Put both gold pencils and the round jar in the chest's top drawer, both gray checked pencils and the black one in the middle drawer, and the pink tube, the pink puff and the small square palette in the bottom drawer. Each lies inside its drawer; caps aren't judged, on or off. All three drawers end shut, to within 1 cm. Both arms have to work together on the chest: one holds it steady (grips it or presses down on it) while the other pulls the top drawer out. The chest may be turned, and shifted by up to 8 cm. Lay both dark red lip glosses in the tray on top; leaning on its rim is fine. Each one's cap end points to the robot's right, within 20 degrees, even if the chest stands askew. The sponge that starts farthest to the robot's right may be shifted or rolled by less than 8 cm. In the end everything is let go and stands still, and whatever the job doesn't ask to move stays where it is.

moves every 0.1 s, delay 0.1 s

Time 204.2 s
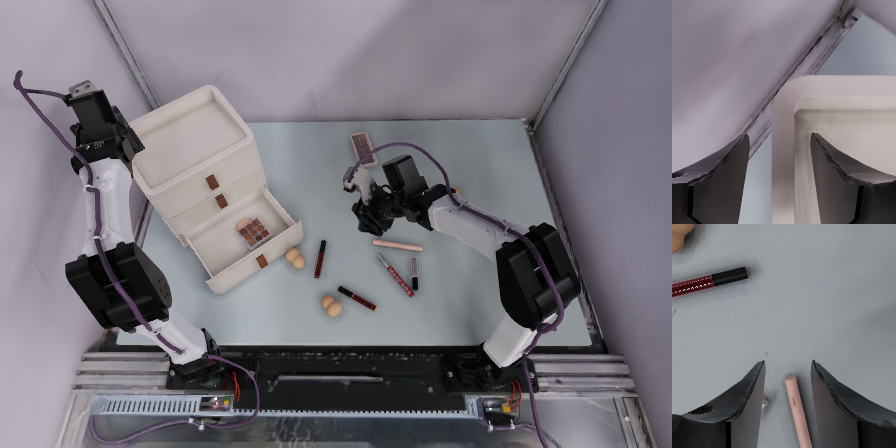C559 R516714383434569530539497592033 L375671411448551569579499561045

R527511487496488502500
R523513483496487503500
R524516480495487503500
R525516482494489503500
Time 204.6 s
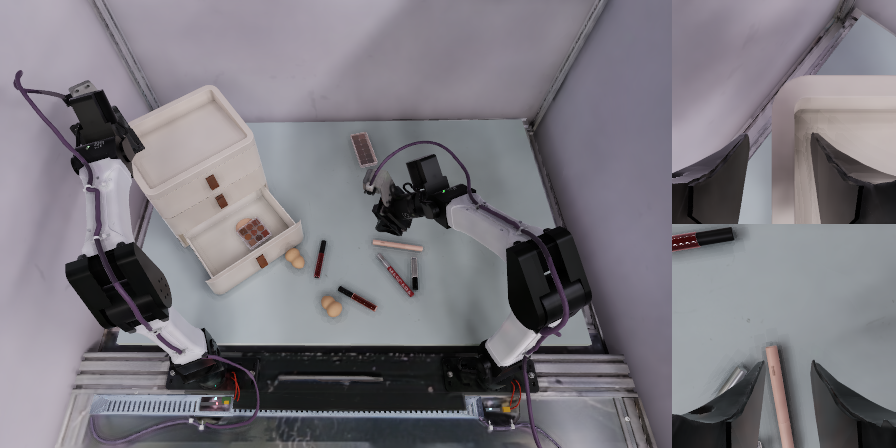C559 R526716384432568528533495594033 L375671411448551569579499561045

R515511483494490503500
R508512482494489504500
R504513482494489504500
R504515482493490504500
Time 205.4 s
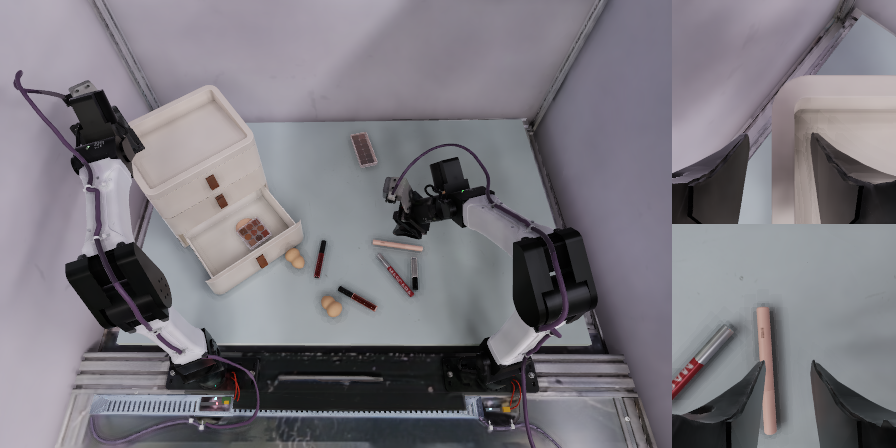C559 R533718383429566524524491597033 L375671411448551569579499561045

R501520484490494504500
R499519483489494504500
R498519483489495503500
R497518482488496503500
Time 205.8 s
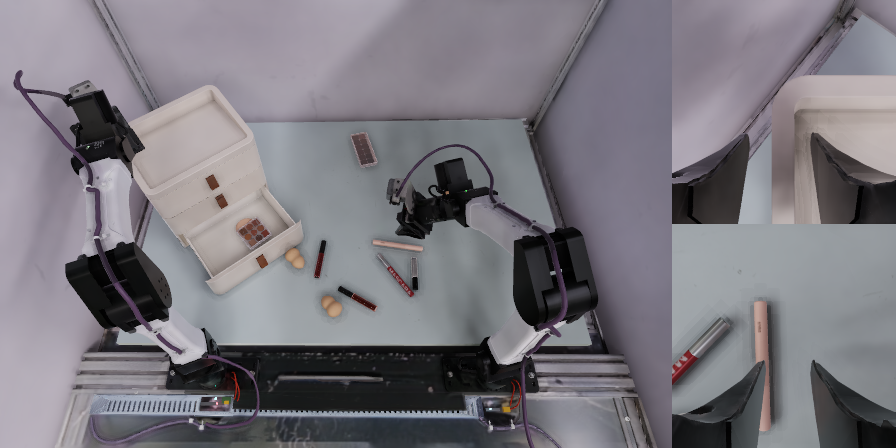C559 R535719383428566523521489597033 L375671411448551569579499561045

R497517483488497503500
R497517483488497503500
R497517483488497503500
R497515484489497503500
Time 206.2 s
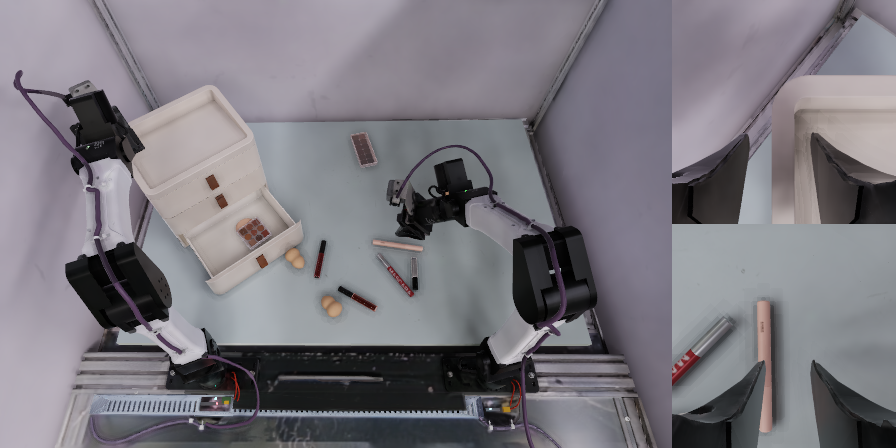C559 R534721382427566520520493598033 L375671411448551569579499561045

R498510488492498502500
R498502494496499502500
R499499498
R499498501
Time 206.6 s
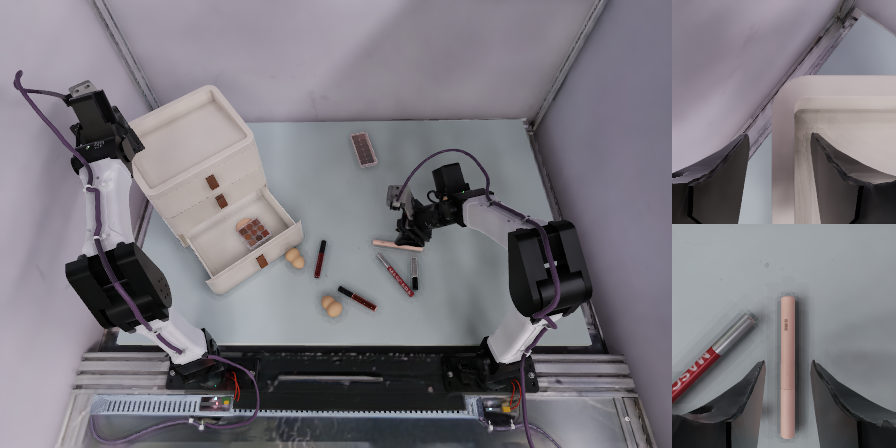C559 R534723379426565513518501598033 L375671411448551569579499561045

R500498502
R500499502
R500499502
R500499502
R500499502
R500499502
R500499502
hold
R500508502
R500516503
R500522502
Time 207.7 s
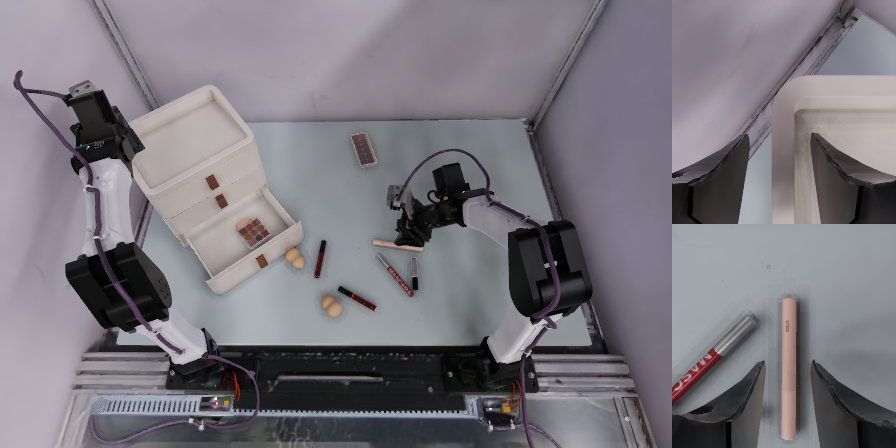C559 R534724379425565514518500598033 L375671411448551569579499561045

R500521501
R500517502
R499512504
R499512504
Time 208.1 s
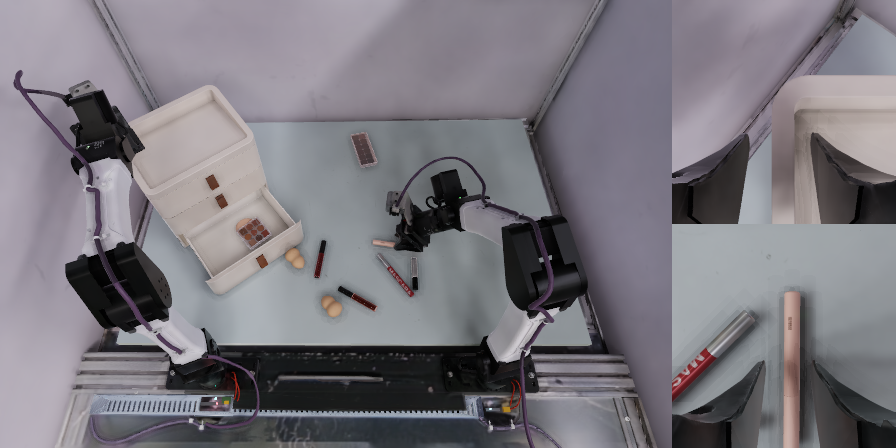C559 R534729379425565513518501598033 L375671411448551569579499561045

R500513503
R500511502
R500511502
R500511501
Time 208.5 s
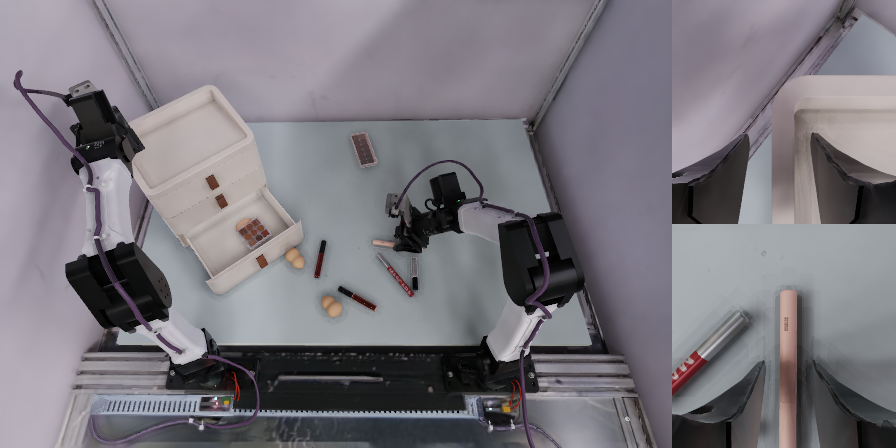C559 R534732379425565513518501598033 L375671411448551569579499561045

R500511501
R500509500
R500506501
R500504501
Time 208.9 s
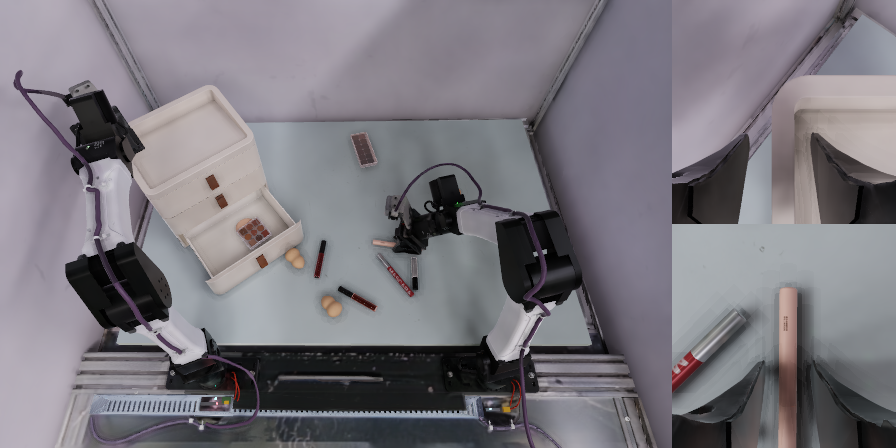C559 R534734379425565514518500598033 L375671411448551569579499561045

R500504501
R500504500
R500504500
R501503499
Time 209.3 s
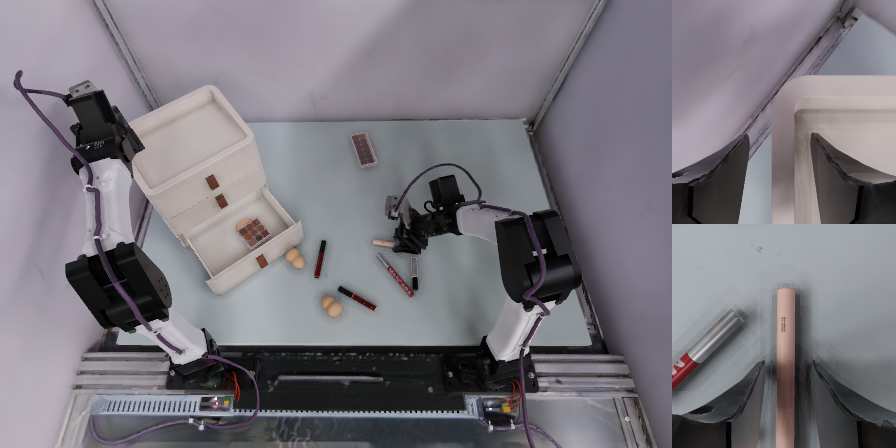C559 R534734379425565514518500598033 L375671411448551569579499561045

hold
hold
hold
hold
R500500501500500499467
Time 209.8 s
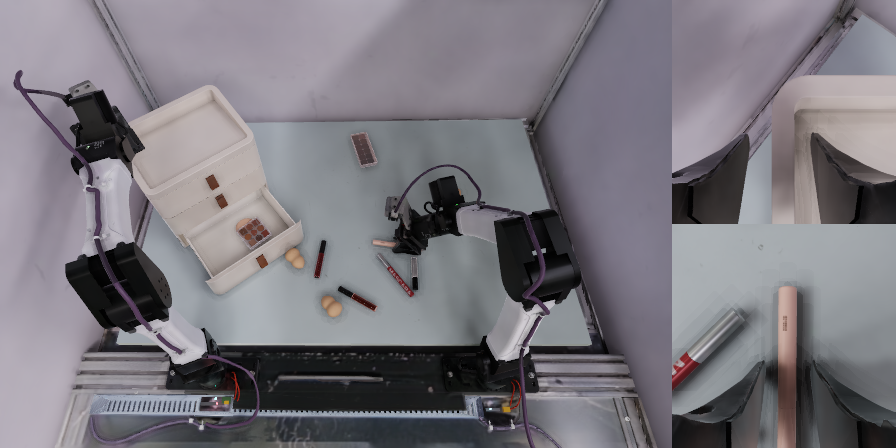C559 R534735379425565514518500598033 L375671411448551569579499561045

R500500501500500499467
R500494501500500499479
R501488501500501499489
R501477501500500499489
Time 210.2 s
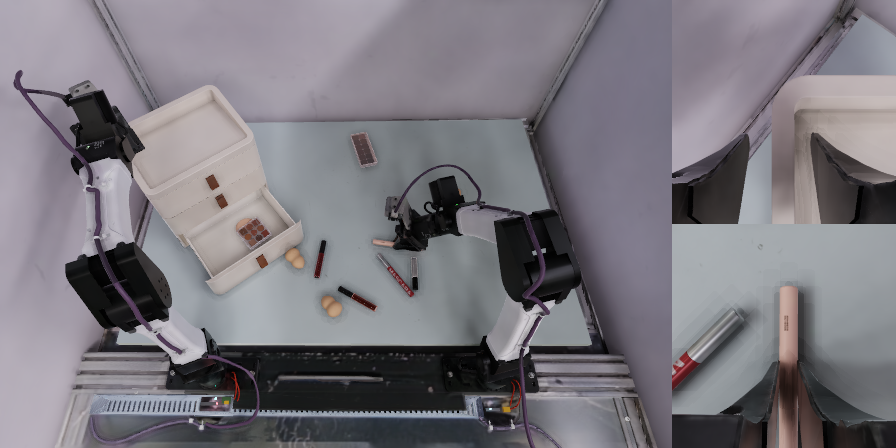C559 R534735379425565514518500598012 L375671411448551569579499561045

R501466501500500499489
R495456502498503501490
R487447505498505503490
R474447506498507504490
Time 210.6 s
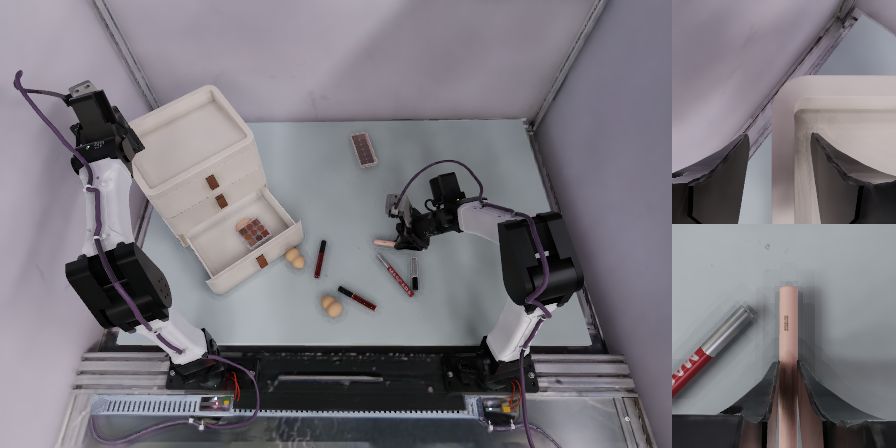C559 R534729378426566513521504598012 L375671411448551569579499561045

R463452504496506504490
R456456503495506504490
R454460504495507505490
R454464506496508505490
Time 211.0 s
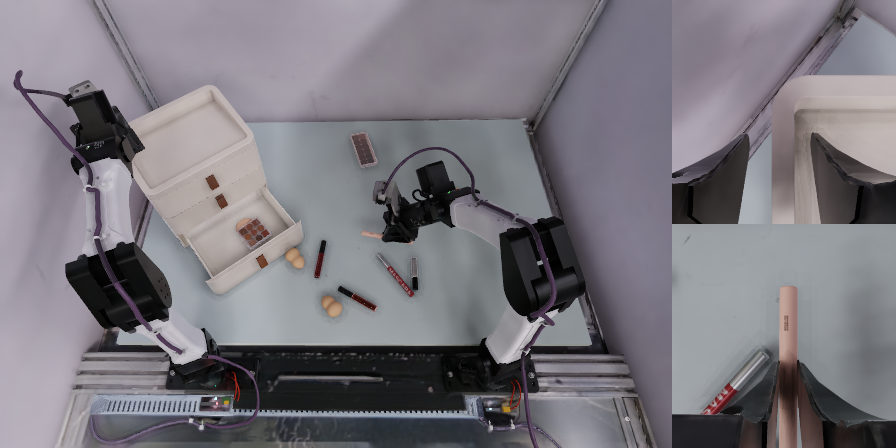C559 R522720378425565512525511596012 L375671411448551569579499561045

R453468507496508505490
R462472509499507504490
R460474512500506504490
R458477512499507504490
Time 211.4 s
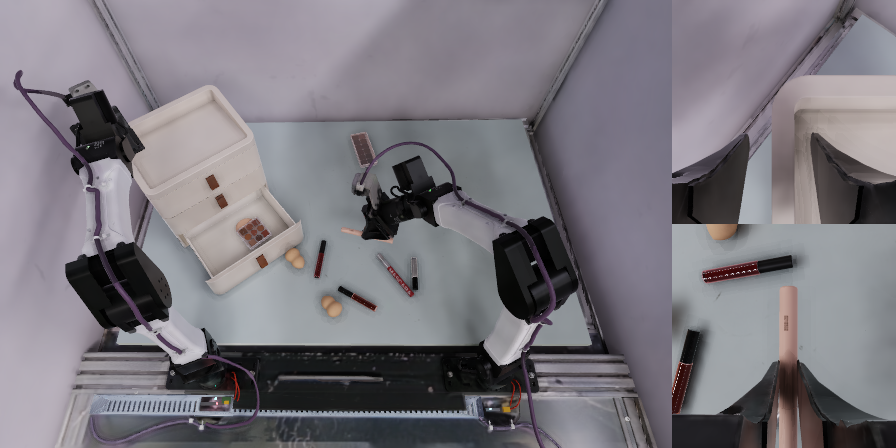C559 R511716377424564512529517594012 L375671411448551569579499561045

R451476512499506505490
R458477511500505505490
R458476511501505505490
R456476512501506505490
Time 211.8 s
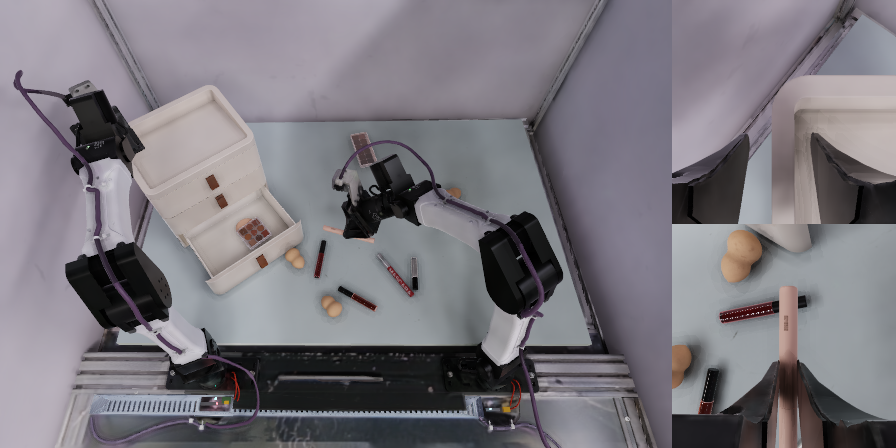C559 R500714377424564511533523592012 L375671411448551569579499561045

R449475512501506506490
R456477509501505506490
R456477509501506506490
R455476510501507506490
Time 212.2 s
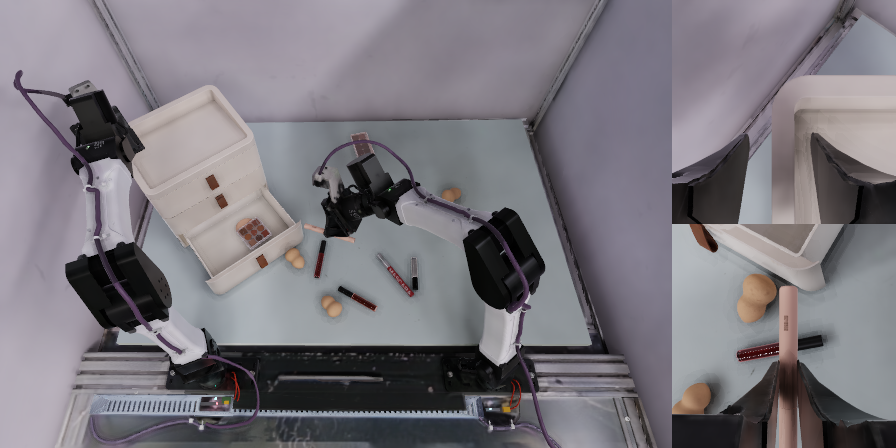C559 R489713377424564511536527589012 L375671411448551569579499561045

R447474511501507507490
R454475509502505507490
R455476508501505507490
R455476509501507507490
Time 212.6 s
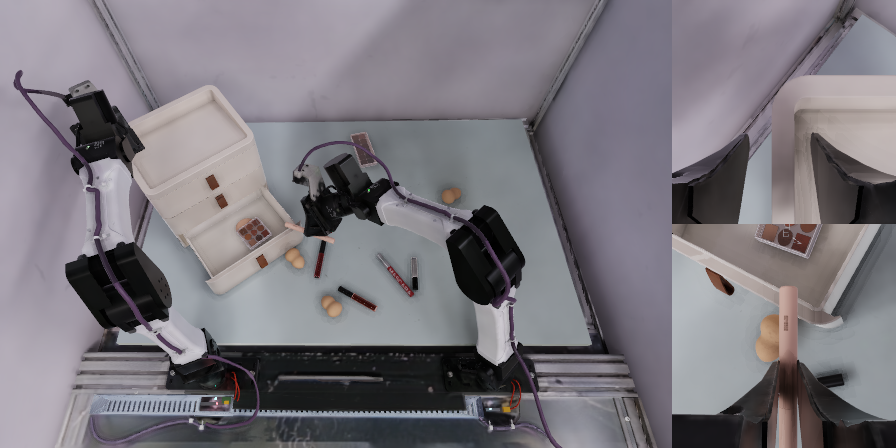C559 R477712377423563513539531587012 L375671411448551569579499561045

R448475510501508508490
R455477506502506507490
R454477505501506507490
R453476507501507508490
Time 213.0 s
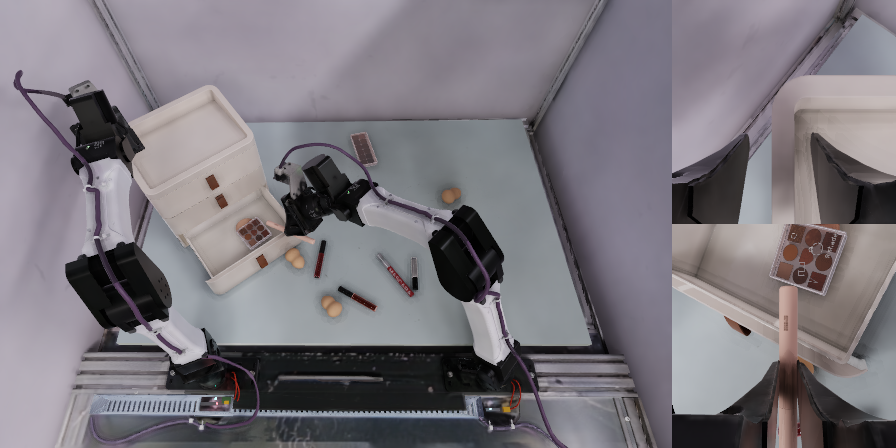C559 R465711377423562514543534583012 L375671411448551569579499561045

R447474509501508509490
R457478506501507508490
R456479503500507508490
R455479504500508508490
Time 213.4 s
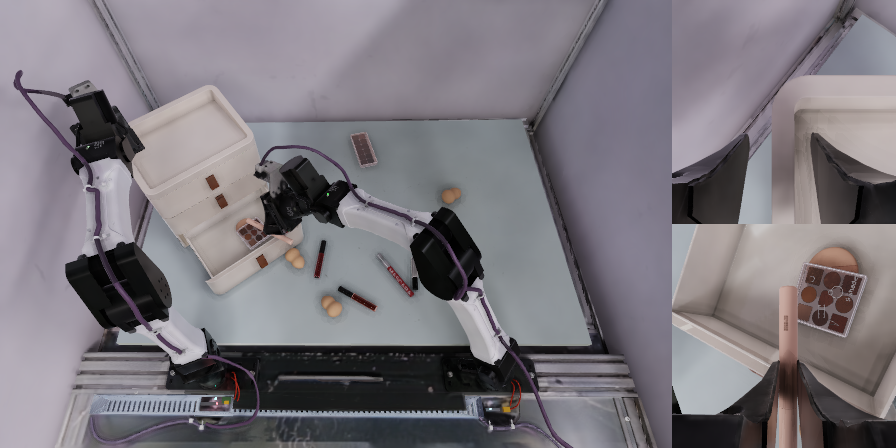C559 R453711377421559516546539580012 L375671411448551569579499561045

R455476507501509509490
R455478504500509509490
R457480502499509508490
R459479504499510508490
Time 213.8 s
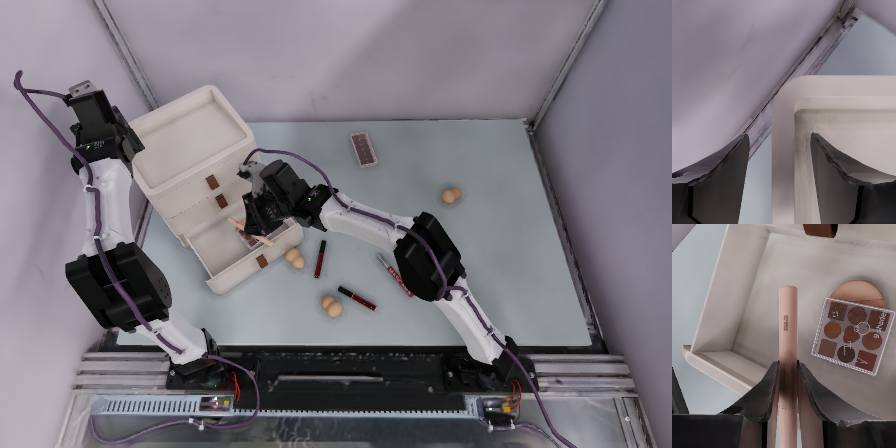C559 R440710378420556521549543576012 L375671411448551569579499561045

R463480505499510508490
R470483503497511507490
R473485504496511507490
R480493504497510506490
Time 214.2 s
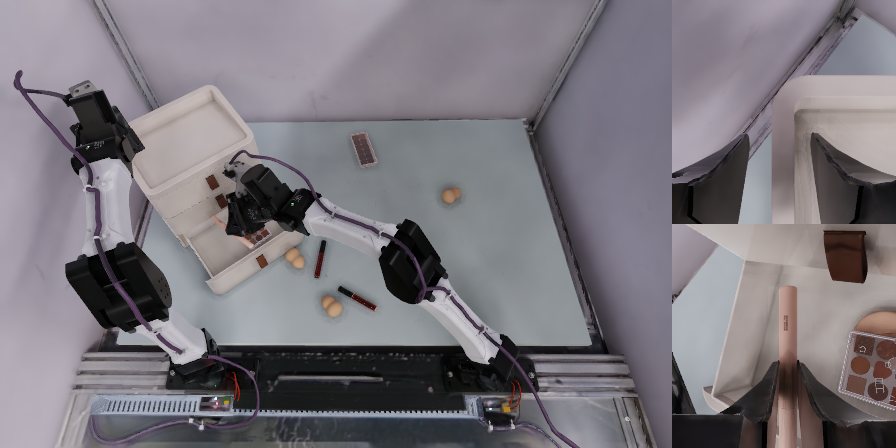C559 R431710378419553525554548569012 L375671411448551569579499561045

R486500503499508505490
R491510503500506504490
R492518503502504504490
R493524503503502504490
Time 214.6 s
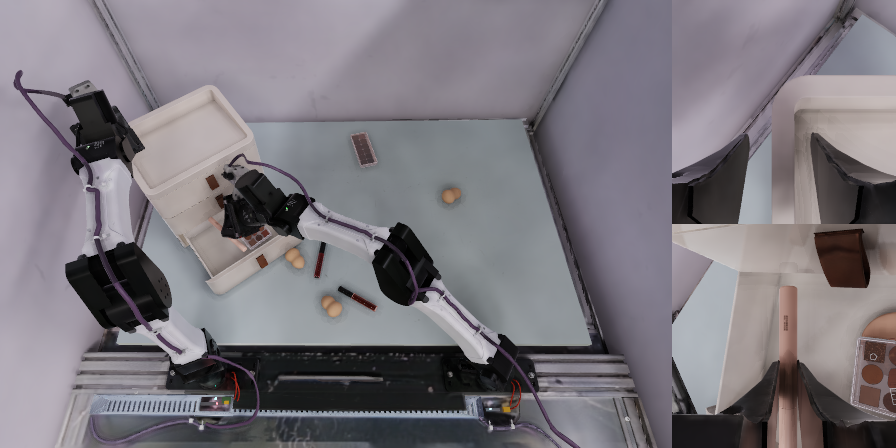C559 R429715378421554527557552564012 L375671411448551569579499561045

R492523503504501504490
R490516503505501505490
R489503504505501506490
R489497504505501506490
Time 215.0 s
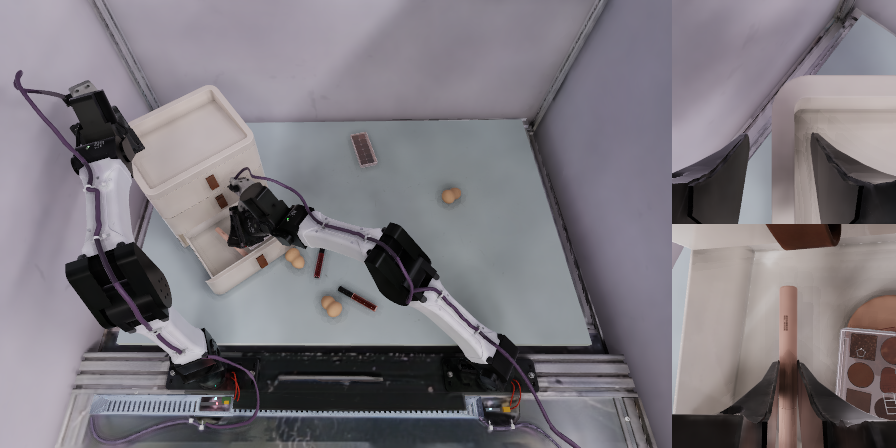C559 R430726378422556527558551563012 L375671411448551569579499561045

R489495504505501506490
R491498503505501505490
R492502502504501504490
R493505501504501503490
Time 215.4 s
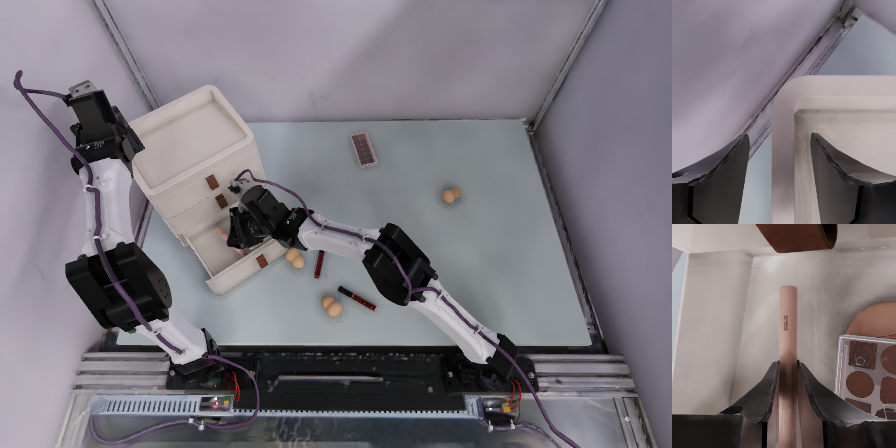C559 R429727379421554528557552563012 L375671411448551569579499561045

R492504501504501504490
R492502501504501504490
R492499501504500504490
R492495502504500504490
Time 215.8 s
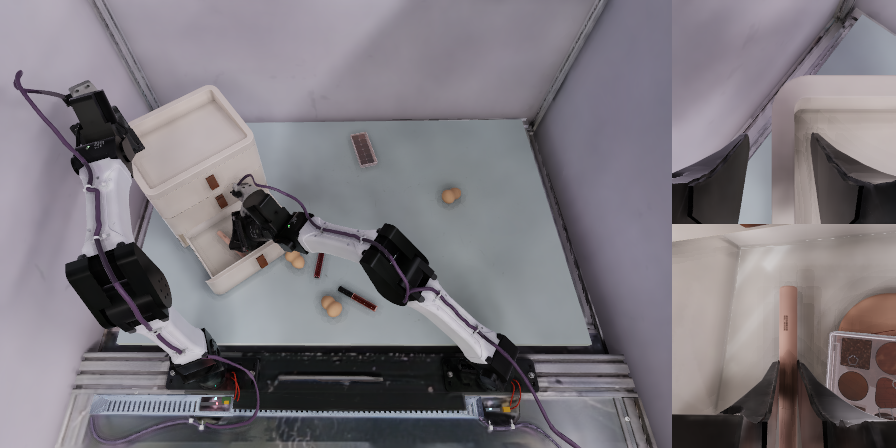C559 R429731379421554528558552563012 L375671411448551569579499561045

R492493501504500504490
R492491501504500504490
R493492501504500504490
R493493501503500503490
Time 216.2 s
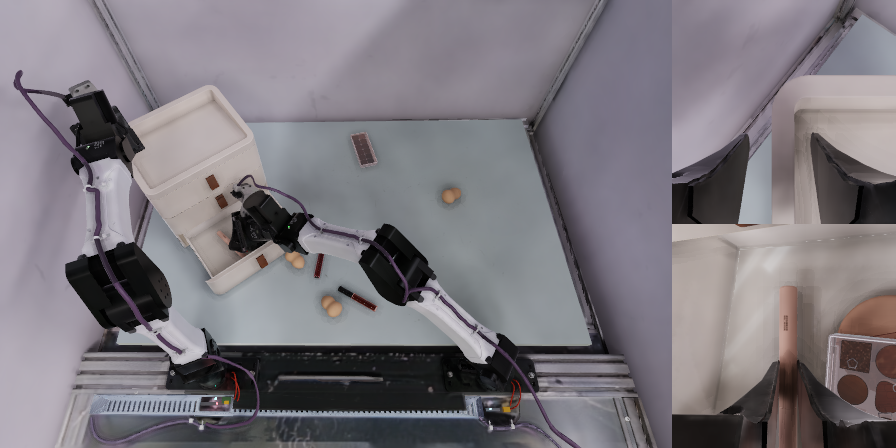C559 R429731379420553528557552563012 L375671411448551569579499561045

R493492501503500503490
R493492500503500503490
R494492500503501503490
R495493501502501502490
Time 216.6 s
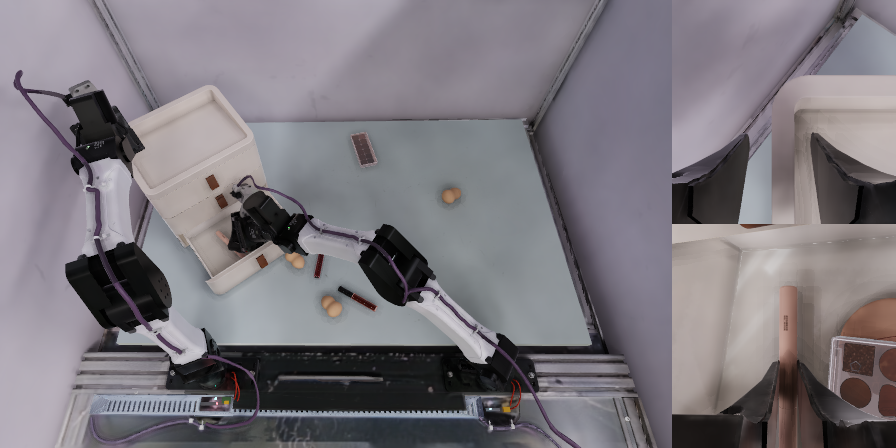C559 R428730379419552529556552564012 L375671411448551569579499561045

R498495502
R500497502
R501497503
R501497503
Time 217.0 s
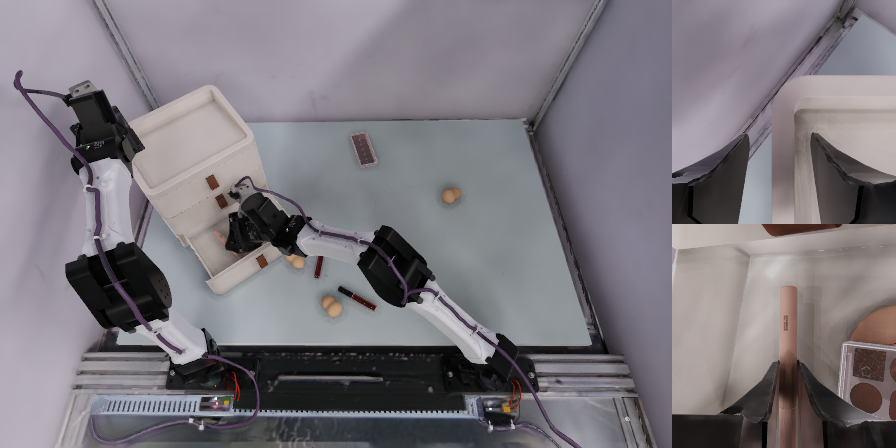C559 R427730378419551530556552565012 L375671411448551569579499561045

R501497502
R501497502
R501498502
R500498502
R500498501
R500498500
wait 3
R500498500500499500514
R499498500500500500514
R499494500500500500513
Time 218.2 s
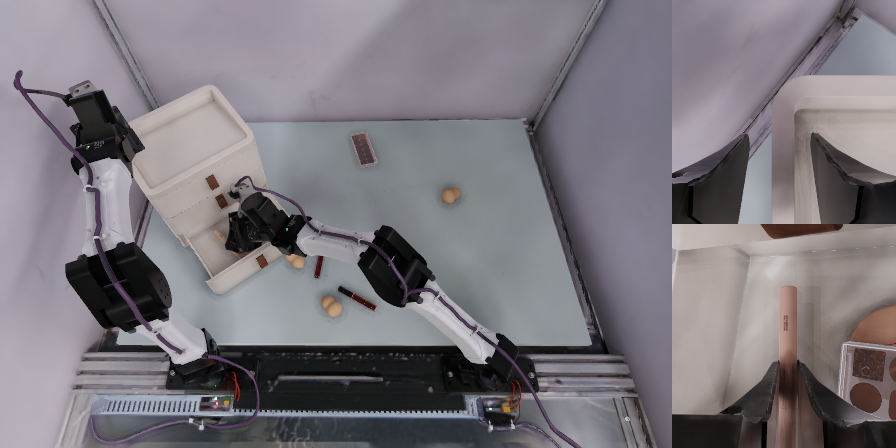C559 R427729379419551530556552565024 L375671411448551569579499561045

R500492499
R502483499
R502472499
R501455499
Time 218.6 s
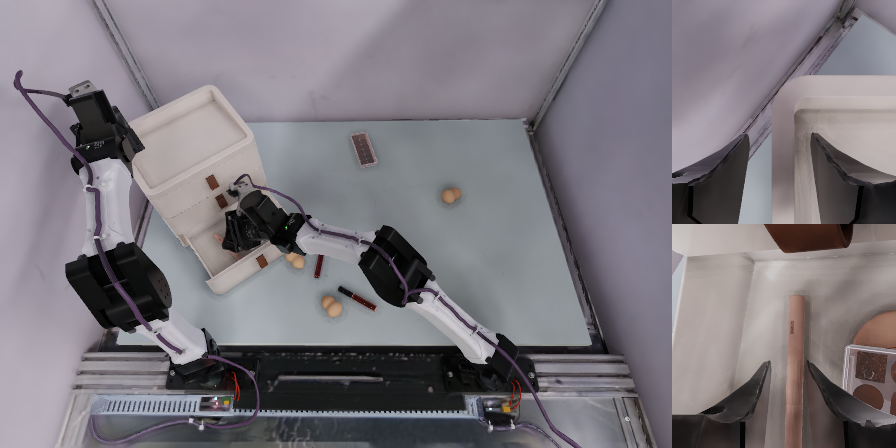C559 R427727379420552530557551564025 L375671411448551569579499561045

R501440500
R505441496504501500500
R510447492506503498500
R521461481509506493500
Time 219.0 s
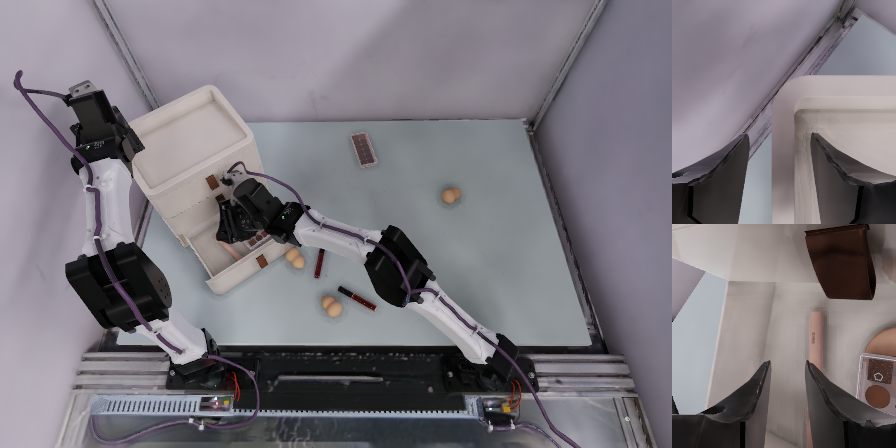C559 R427715380420551531558551564025 L375671411448551569579499561045

R528471472512507490500
R535483463513507487513
R538488463514507487513
R538490471514507488510
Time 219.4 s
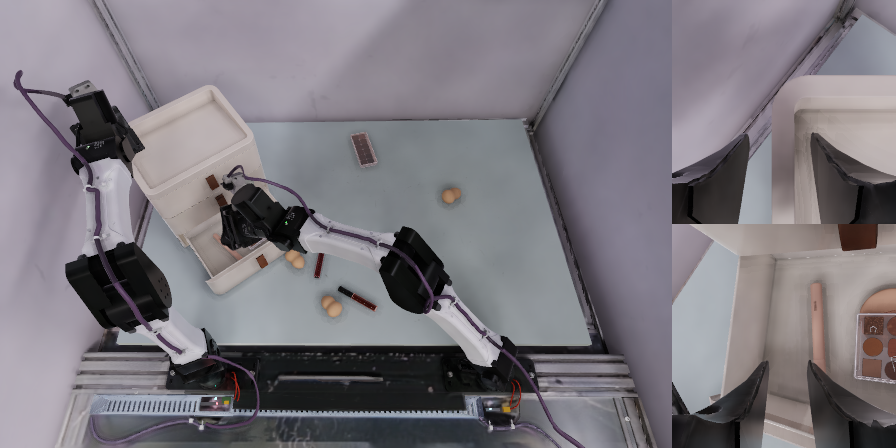C559 R434711369428557540566539564037 L375671411448551569579499561045

R542492480515508489511
R543492484517509490510
R539493488516508491507
R534501490517508492500
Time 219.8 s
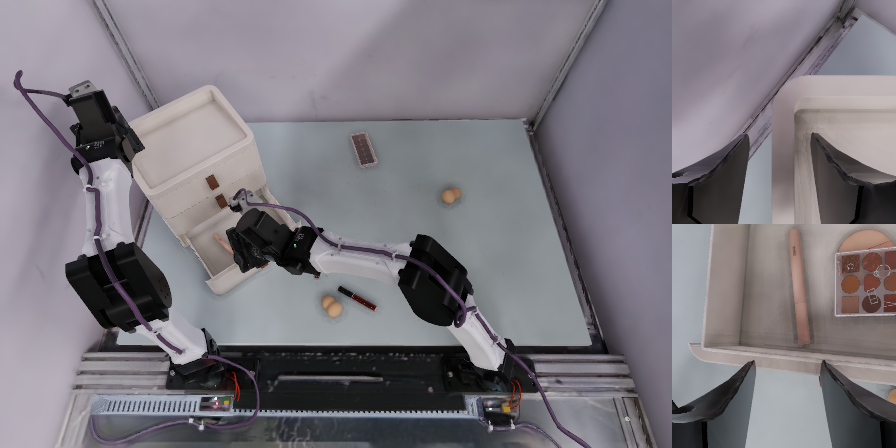C559 R446712361439561550574522563048 L375671411448551569579499561045

R531510493517507492500
R526522499517507492500
R520527503517506492500
R506519513514505496500
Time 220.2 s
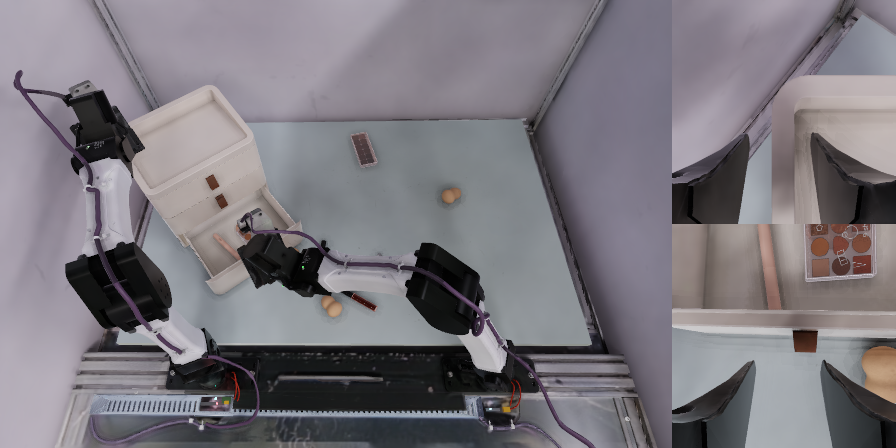C559 R453719358446560560578508562048 L375671411448551569579499561045

R497516520511504498500
R493519523508503497500
R491520523505502497500
R485510528504501498500
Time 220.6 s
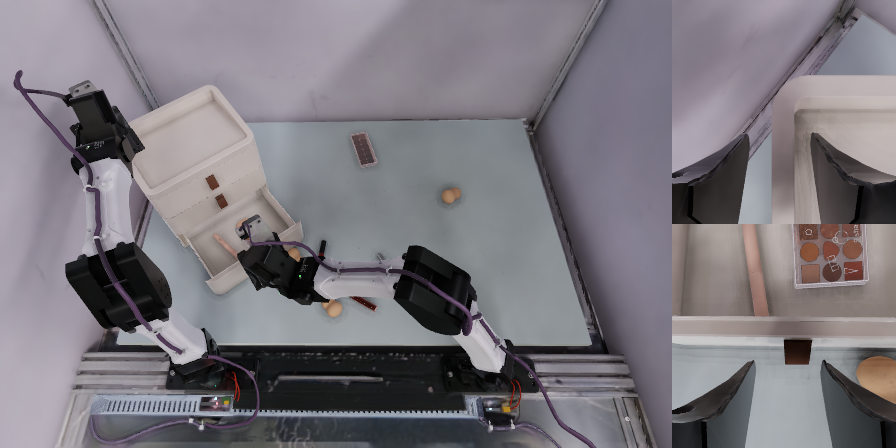C559 R450724361448557564579502561048 L375671411448551569579499561045

R482500534504502500500
R480496538504501500500
R481499536
R483503533
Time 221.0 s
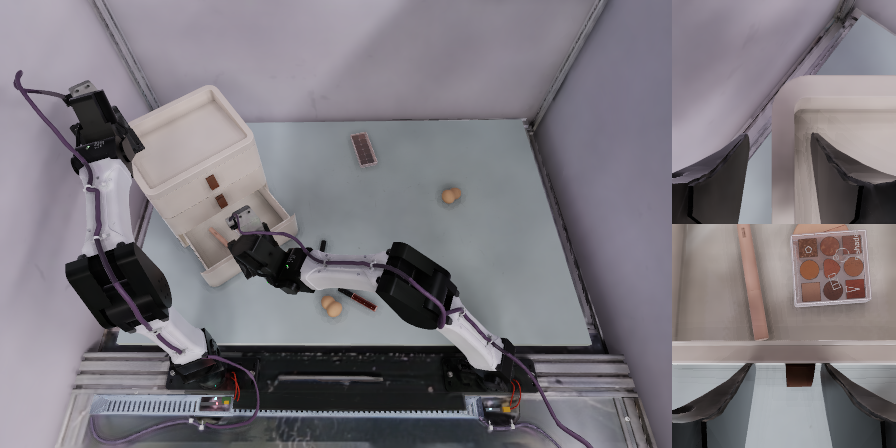C559 R442722372448553567580502560048 L375671411448551569579499561045

R484507530500499497500
R485508529503499499500
R485509529506499502500
R484509529512499505500
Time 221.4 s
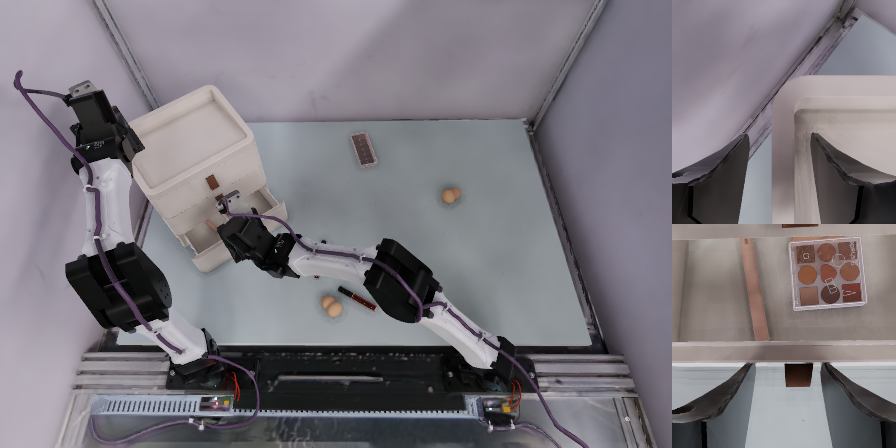C559 R436722380448551569580502560048 L375671411448551569579499561045

R481506532517499510500
R480502533518500512500
R480496534518501512500
R483491531514501510500
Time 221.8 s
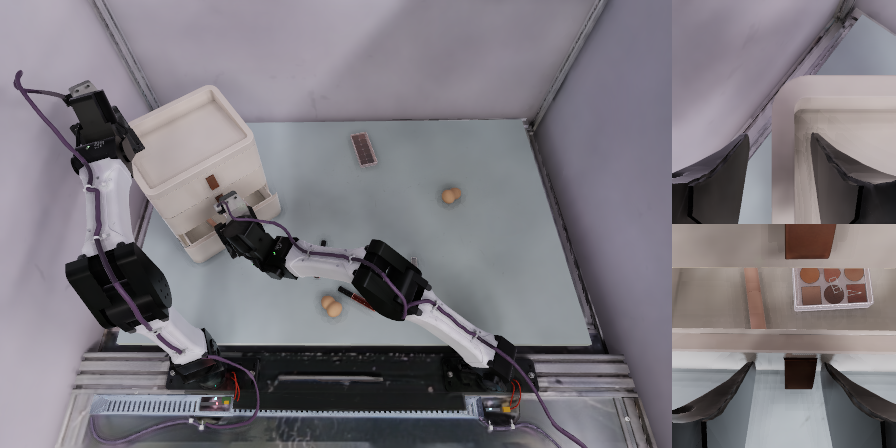C559 R431728387443539573579501561048 L375671411448551569579499561045

R486486528511501508500
R491486522508501505500
R493488519506501504500
R494493516504501502500
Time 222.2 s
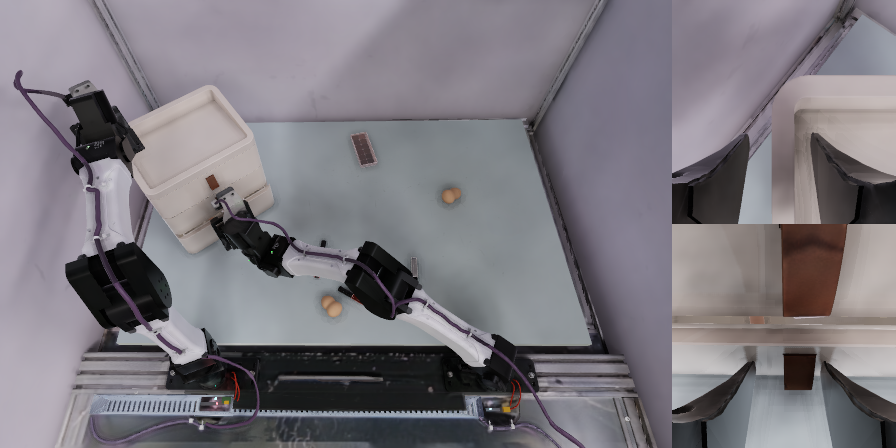C559 R426725393441530575579501561048 L375671411448551569579499561045

R496499514503501501500
R497504513
R500508512501501497500
R501509510501501497500
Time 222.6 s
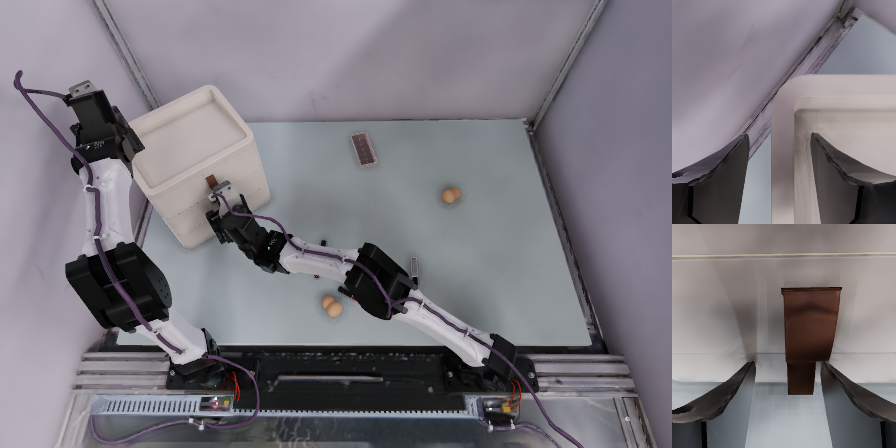C559 R423722396441526576579502561048 L375671411448551569579499561045

R502509509
R503509509
R503509509
R503509508
